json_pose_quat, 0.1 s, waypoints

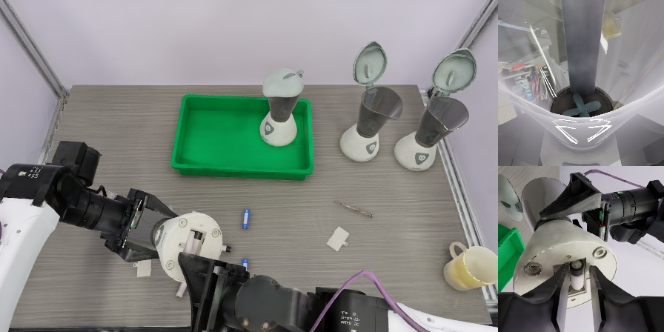R 136 92 316, 31 85 -42, -13 47 87, 21. L 204 142 252, -2 -74 -68, 89 -33 32, 61. Camera -3 7 850, 50 -1 -86, -1 -100 1
{"right": {"position": [0.136, 0.092, 0.316], "rotation": [0.165, 0.026, 0.843, 0.512], "gripper": 0.021}, "left": {"position": [0.204, 0.142, 0.252], "rotation": [0.337, 0.785, 0.472, -0.218], "gripper": 0.061}}

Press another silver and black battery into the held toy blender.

{"right": {"position": [0.134, 0.083, 0.316], "rotation": [0.168, 0.037, 0.850, 0.497], "gripper": 0.029}, "left": {"position": [0.205, 0.141, 0.253], "rotation": [0.343, 0.782, 0.472, -0.219], "gripper": 0.021}}
